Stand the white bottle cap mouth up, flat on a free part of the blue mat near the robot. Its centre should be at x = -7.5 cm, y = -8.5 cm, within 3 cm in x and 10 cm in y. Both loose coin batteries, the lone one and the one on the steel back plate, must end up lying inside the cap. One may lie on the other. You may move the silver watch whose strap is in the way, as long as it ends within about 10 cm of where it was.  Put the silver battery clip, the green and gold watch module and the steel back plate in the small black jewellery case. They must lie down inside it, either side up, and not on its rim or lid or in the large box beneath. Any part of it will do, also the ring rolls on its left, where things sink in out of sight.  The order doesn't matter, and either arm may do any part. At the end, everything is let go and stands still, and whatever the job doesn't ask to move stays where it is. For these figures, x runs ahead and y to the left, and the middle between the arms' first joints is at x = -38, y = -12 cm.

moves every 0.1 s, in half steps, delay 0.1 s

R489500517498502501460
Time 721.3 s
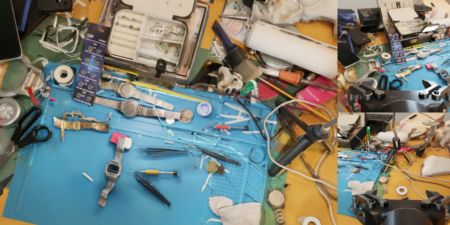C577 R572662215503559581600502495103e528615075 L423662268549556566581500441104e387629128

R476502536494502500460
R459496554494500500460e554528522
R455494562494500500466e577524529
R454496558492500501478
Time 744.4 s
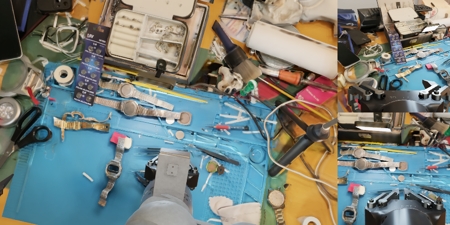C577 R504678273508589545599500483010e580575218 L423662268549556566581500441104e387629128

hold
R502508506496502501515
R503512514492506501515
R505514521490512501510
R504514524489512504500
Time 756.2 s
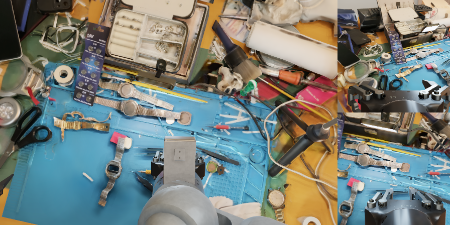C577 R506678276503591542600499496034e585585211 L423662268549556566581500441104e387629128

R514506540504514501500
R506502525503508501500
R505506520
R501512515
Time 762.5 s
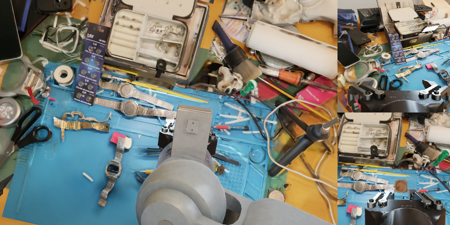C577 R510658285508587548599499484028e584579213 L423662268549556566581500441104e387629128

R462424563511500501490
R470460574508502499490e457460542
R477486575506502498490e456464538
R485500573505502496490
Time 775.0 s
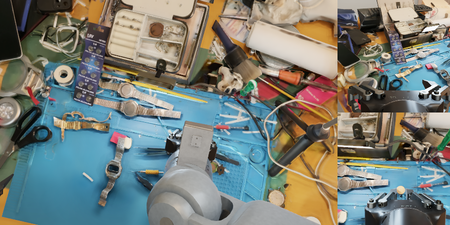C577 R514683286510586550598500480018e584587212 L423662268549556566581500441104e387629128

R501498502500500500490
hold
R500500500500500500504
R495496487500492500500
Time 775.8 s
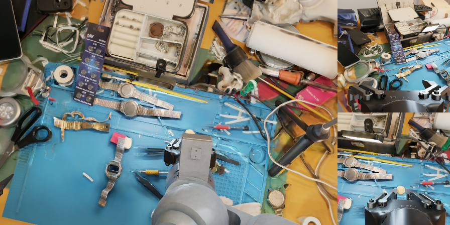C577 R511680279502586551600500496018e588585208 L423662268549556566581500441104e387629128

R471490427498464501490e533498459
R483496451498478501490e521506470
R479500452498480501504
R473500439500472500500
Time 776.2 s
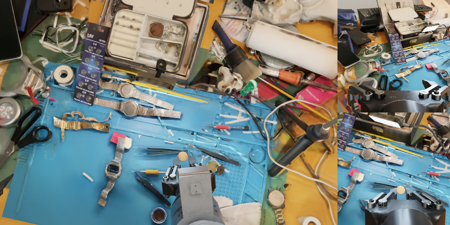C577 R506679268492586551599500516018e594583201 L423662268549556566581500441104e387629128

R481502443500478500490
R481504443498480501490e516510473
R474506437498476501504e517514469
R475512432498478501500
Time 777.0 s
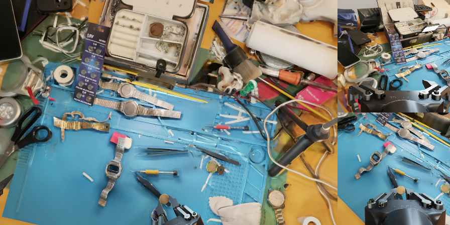C577 R498681246477586546589500545018e599584193 L423662268549556566581500441104e387629128

R492508469498490501490
R495514479
R496518489499498498504
R496520489
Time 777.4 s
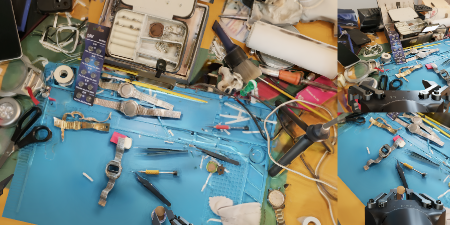C577 R497682242475586545587500549018e599584192 L423662268549556566581500441104e387629128

R497516492500498500490e501514496
R499516492e502512493
R499516492498498501504
R497516492
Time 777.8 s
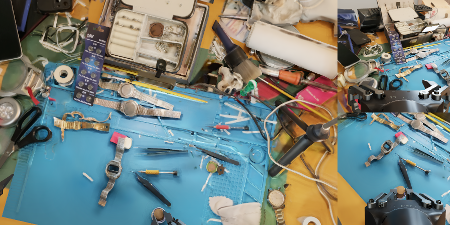C577 R496685241474586544586500551018e599586192 L423662268549556566581500441104e387629128

R500512494500498500490
R500508494
R499504498498500501504
hold
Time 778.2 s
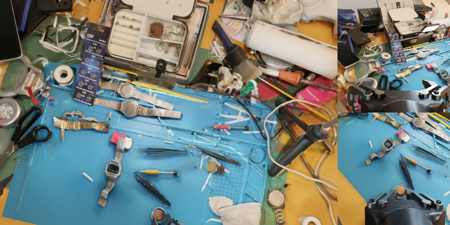C577 R496687240474586544586500552018e598587192 L423662268549556566581500441104e387629128

R500502500500500500490
hold
R499502498500500500504
hold
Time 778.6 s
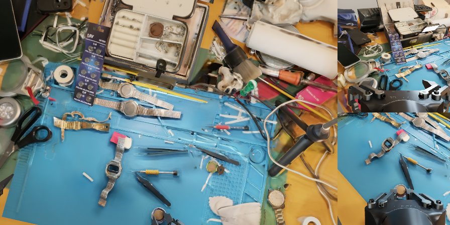C577 R496687240474586544586500551018e598587192 L423662268549556566581500441104e387629128

R499500498500500500490
hold
R502500499500500500504
R500500500500500500514
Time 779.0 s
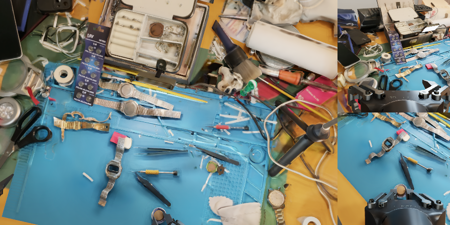C577 R496687240474586544586500551018e598587192 L423662268549556566581500441104e387629128

R500500500500500500510
R500500500500500500506
hold
hold
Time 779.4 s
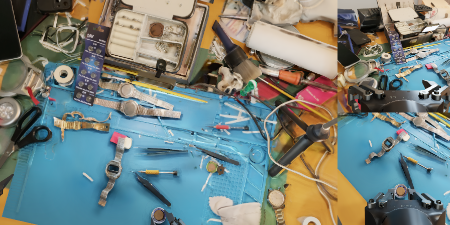C577 R496687240474586544586500551027e599586192 L423662268549556566581500441104e387629128

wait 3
R506478504
R513456508497500499500
R532454525497496497505
R547464539496494495505
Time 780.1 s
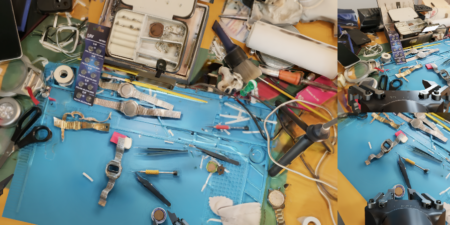C577 R498681241474587541585501553028e600582190 L423662268549556566581500441104e387629128

R563472548496496493500
R539480535
R541490535496496495500e498448505
R551496533489490493500e494434513
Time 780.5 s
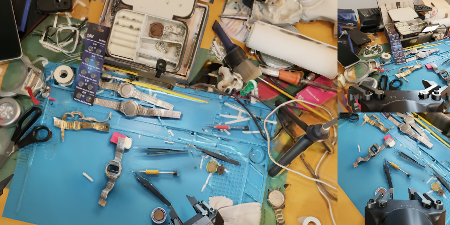C577 R506678247475589538583500555032e603574187 L423662268549556566581500441104e387629128

R571492554490492489500
R549494538495496491500
R546500537496496493500
R546506531489492493500e479448526
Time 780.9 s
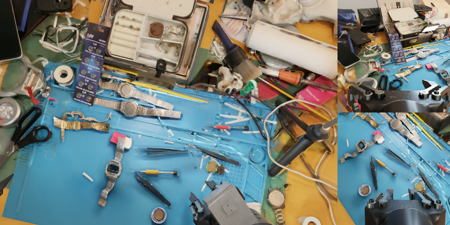C577 R516677253477593529579501561032e601563189 L423662268549556566581500441104e387629128

R552504541493494492500e474440534
R545500538496496493500
R533502523496498495500
R518510517e477470527
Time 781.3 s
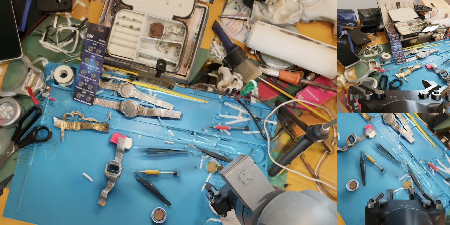C577 R525678260480595524577500564032e597556194 L423662268549556566581500441104e387629128

R506516513499500496500e472468535
R508516510
R505512509
R504512507498500501500e475474525
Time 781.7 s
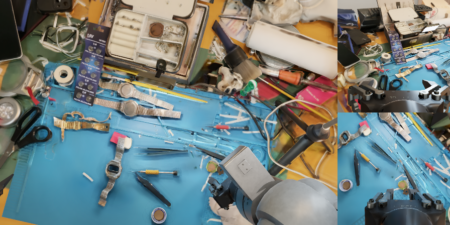C577 R526681262482595523577499564032e593552199 L423662268549556566581500441104e387629128

R502514506e467466532
R510510509501498496500
R506510506
R501506504
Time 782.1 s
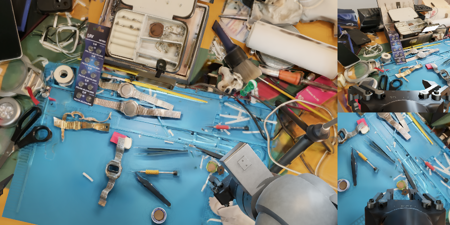C577 R526683262482596522576500565032e589549203 L423662268549556566581500441104e387629128

R501502504e487486511
Re488486508
R503498503
hold
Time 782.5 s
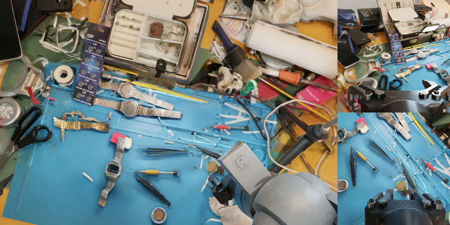C577 R526684263482596522576499565032e588548204 L423662268549556566581500441104e387629128

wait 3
R498514505
R494528508
R492530507
R496524506e477500525
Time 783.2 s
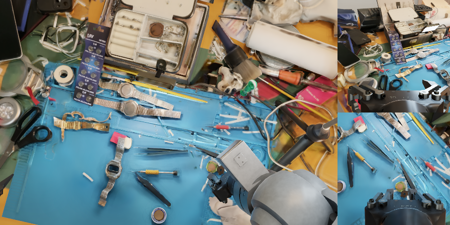C577 R525688264482596522576500565032e586549206 L423662268549556566581500441104e387629128

R496518506e476492523
R501514502
R501510502
R500510500
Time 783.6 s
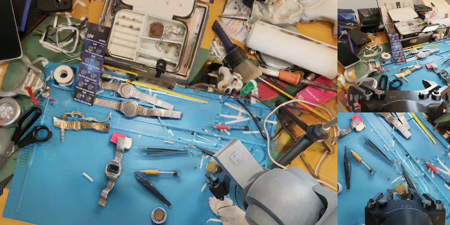C577 R525690265482596522576499565032e584549209 L423662268549556566581500441104e387629128

R499506498
Re492494507
R499504498498500501484e492494507
R501504497498500501484
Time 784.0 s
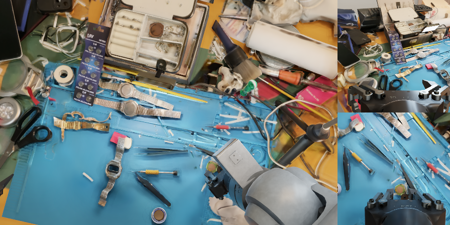C577 R524691265481596522576500565027e583549210 L423662268549556566581500441104e387629128

R504504499500500500489
R502502499500500500491
R501502497500500500491
R501502497500500500491
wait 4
R501500497
R501498497
R501492497
R500488500
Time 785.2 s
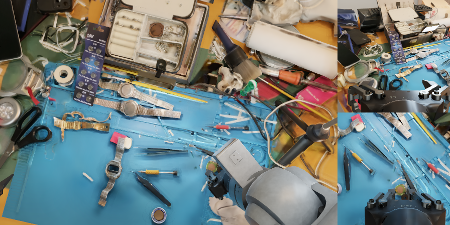C577 R524691265481596522576500565026e583549210 L423662268549556566581500441104e387629128

R496480501e488476502
R493474504e485470501
R491464505
R491460503
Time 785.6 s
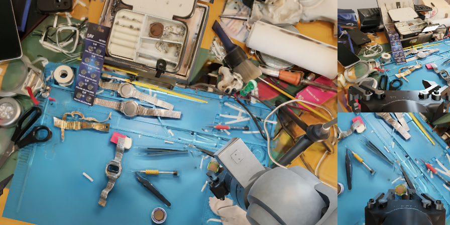C577 R524687265482596522576499565026e582545210 L423662268549556566581500441104e387629128

R491472503
R492486503
R496494499
R496496499
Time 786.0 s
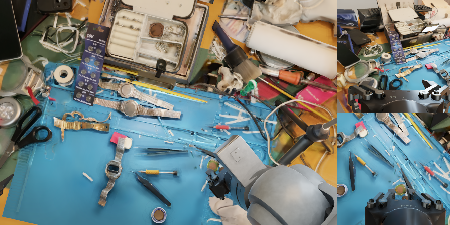C577 R524684265482596522576499565026e581542209 L423662268549556566581500441104e387629128

R496494501
R496494501
R496496501
hold
hold
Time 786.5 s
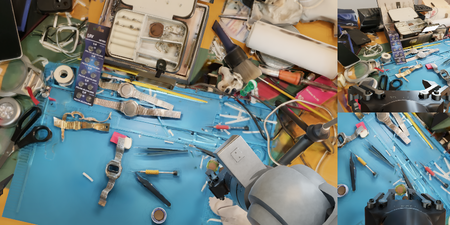C577 R524683265482596522576500565026e581542208 L423662268549556566581500441104e387629128

hold
R503484516500506500490
R508468529503512501490
R505446545506522500490
R503434546506530500490e493464485
R490428539509532501490
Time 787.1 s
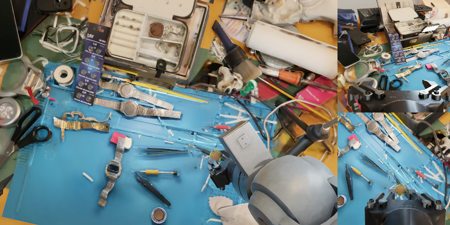C577 R524674272484595527586499552026e581538206 L423662268549556566581500441104e387629128

R486432534509532501490
R478436529508532504490
R481434530507532502490
R477436537509532501490
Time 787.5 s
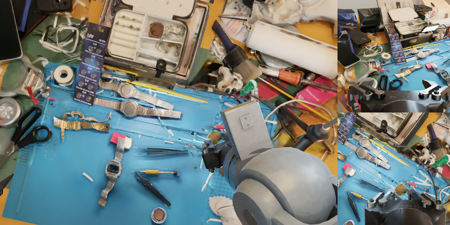C577 R522662278490594534595499531026e579533205 L423662268549556566581500441104e387629128

R474438549509532501490
R475454557507528502490
R479464568506522500490
R482474565506520500490e491534530
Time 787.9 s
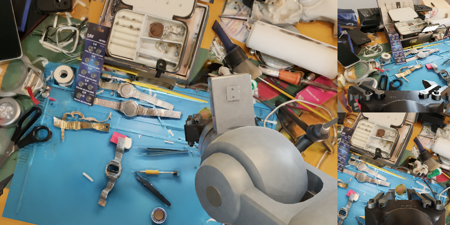C577 R516650289498592540600499508026e574530209 L423662268549556566581500441104e387629128

R481486568504516501490e503554535
R477498569503514503490
R480500572503512501490
R480502572503510501490e487564542
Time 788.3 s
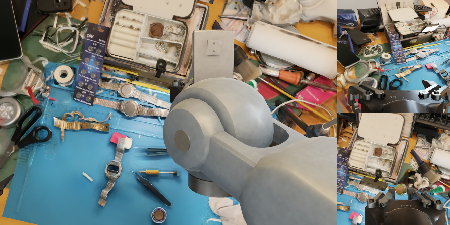C577 R511648303501591542600500498026e570538216 L423662268549556566581500441104e387629128

R483506573502508499490e495582540
R480514570501510502490
R480520570503506501490
R483526567e474574536
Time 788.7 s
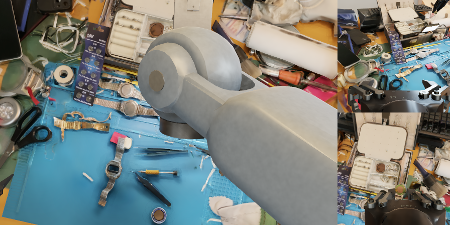C577 R507649315503590543600500494026e566548223 L423662268549556566581500441104e387629128

R488532563500504500490e477584533
R483542556499506503490
R485544556
R494542538e474554517
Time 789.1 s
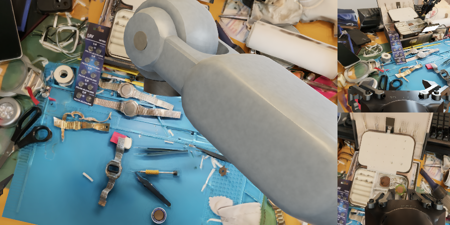C577 R503656327503590544600500492026e560560229 L423662268549556566581500441104e387629128

R503540522e491552510
R503534508
R501526504
R499518503
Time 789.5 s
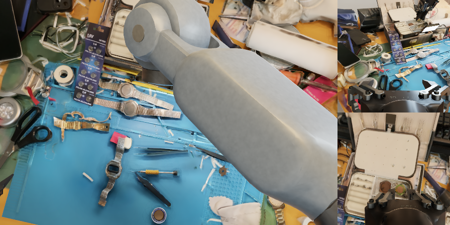C577 R503663331504590543600500492026e557568232 L423662268549556566581500441104e387629128

R501516502
R502512499
R502512499
R502508499
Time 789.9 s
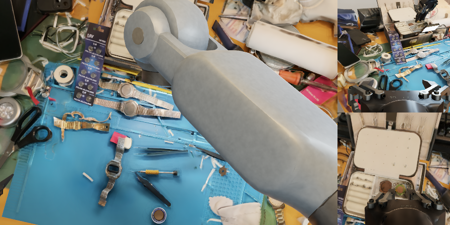C577 R503665332503590544600500492026e556570232 L423662268549556566581500441104e387629128

R502506499
R503504501500500500514
R503504501500500500506
R502504499
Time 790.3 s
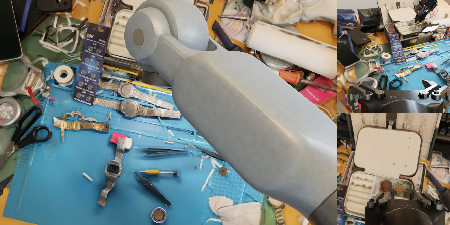C577 R503665332503590544600500492030e556570232 L423662268549556566581500441104e387629128

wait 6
R502498499
R502496499
R500492500
R500488500
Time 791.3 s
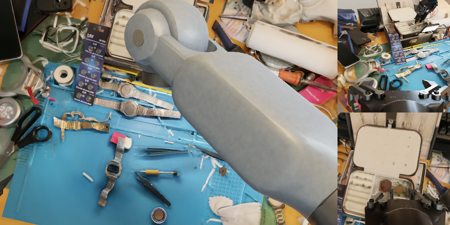C577 R503666331504590543600500492031e556570232 L423662268549556566581500441104e387629128

R499482498
R499478496e509500497
R497468492e515498493
R496464489
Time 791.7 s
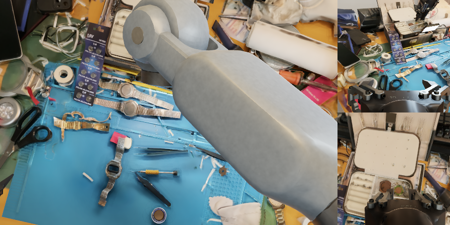C577 R503662331504590544600500491031e558569231 L423662268549556566581500441104e387629128

R496462482
R496456482
R497470491
R495486498
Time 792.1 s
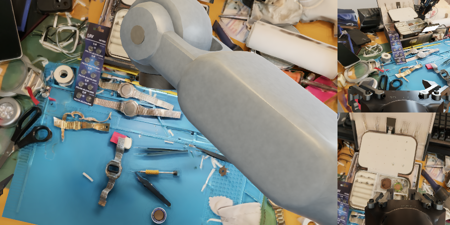C577 R503656328504590543600500492031e560566230 L423662268549556566581500441104e387629128

hold
hold
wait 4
R509492482500500500494
R516484461498502501494
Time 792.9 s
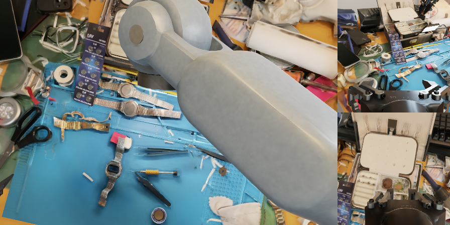C577 R503655327504590543600500492030e562565229 L423662268549556566581500441104e387629128

R521480444498504501500
R519480437498502501500
R517482433496502499500e550510468
R519488432496502499500e548520469
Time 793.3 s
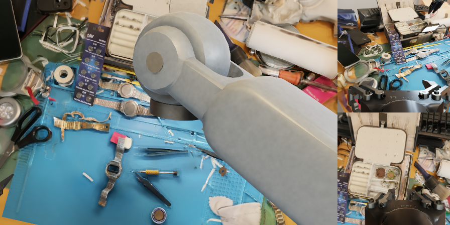C577 R508651316505591542599500488026e570563224 L423662268549556566581500441104e387629128

R514498430497502503500
R519502426496504501500
R509500453
R508498455496502501500
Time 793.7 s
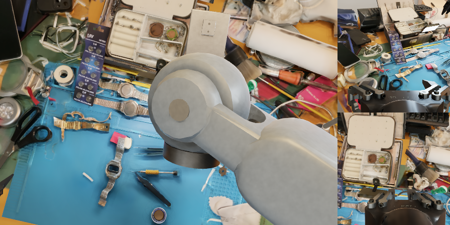C577 R513650303506592539599500485026e579564217 L423662268549556566581500441104e387629128

R518502441
R523502431496504501500e540512463
R510502454e523512480
R508510455496502501500
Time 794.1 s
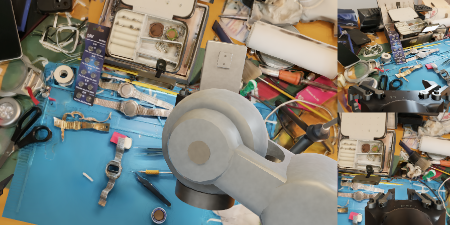C577 R517649292507593537598500482026e586565211 L423662268549556566581500441104e387629128

R516516442496504501500
R522522429496506501500
R511518452
R510526456496502499500
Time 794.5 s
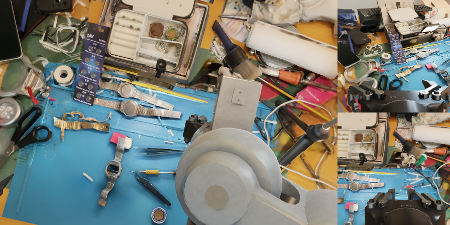C577 R520652282507593535598501479026e590566206 L423662268549556566581500441104e387629128

R517538452496504499500
R522550440494506500500
R512532460
R510536467496502501500
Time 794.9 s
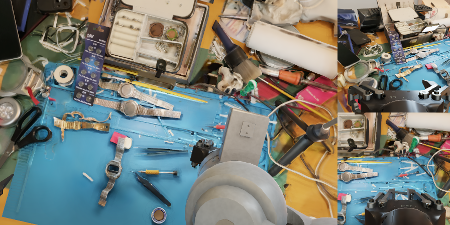C577 R524659272508594532597500475026e594569201 L423662268549556566581500441104e387629128

R514550466496504501500
R517566452494506500500
R508542468
R508540474
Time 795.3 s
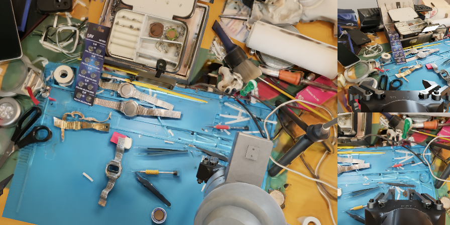C577 R526668265509595529596499472026e596573199 L423662268549556566581500441104e387629128

R509546478498502501500
R511554471494504502500
R507540478
R508528487
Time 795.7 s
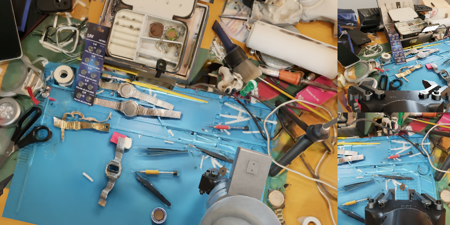C577 R528675262509595529596500471026e597576197 L423662268549556566581500441104e387629128

R504526492497502499500
R501524497
R503522501
R503520501
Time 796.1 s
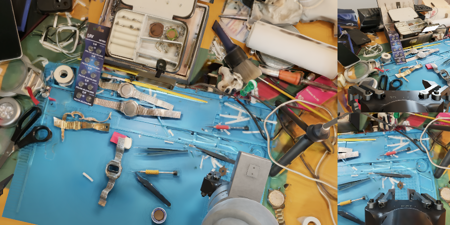C577 R529679261509596528595500470026e597578197 L423662268549556566581500441104e387629128

R502518499
R502518499e498496505
R502518499e496496506
R503512501
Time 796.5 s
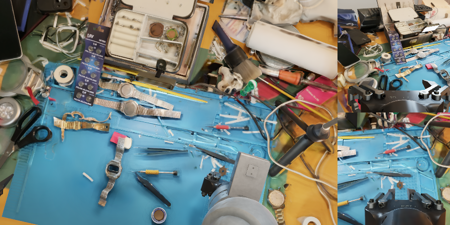C577 R529683261509596527595500470026e597579197 L423662268549556566581500441104e387629128

R501506502
R499504503
hold
hold
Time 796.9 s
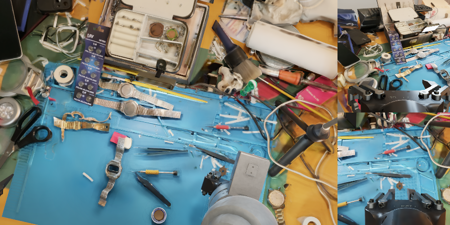C577 R530684262509596528595499470026e596579198 L423662268549556566581500441104e387629128

hold
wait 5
R501514504
R501528510
R503532508
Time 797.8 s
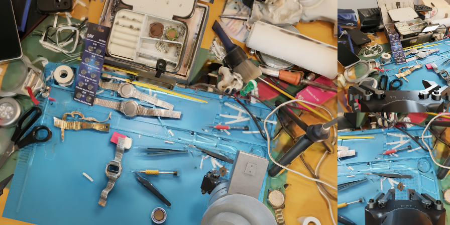C577 R529687263509596528595500470026e596580198 L423662268549556566581500441104e387629128

R504526505
R503518503
R501514504
R501508502
